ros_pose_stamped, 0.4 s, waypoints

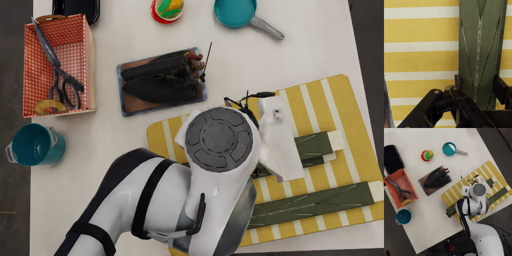R 476 -186 133, -2 -2 -100, -97 -24 2, 47. Camera 441 -209 784, 16 18 -97, 3 -98 -18
pose: {position: {x: 0.4755, y: -0.1858, z: 0.1332}, orientation: {x: 0.786, y: -0.618, z: 0.000, w: 0.013}}
gripper: {position: 0.0467}

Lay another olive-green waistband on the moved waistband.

pose: {position: {x: 0.4613, y: -0.1782, z: 0.1192}, orientation: {x: 0.789, y: -0.614, z: 0.000, w: 0.002}}
gripper: {position: 0.0062}
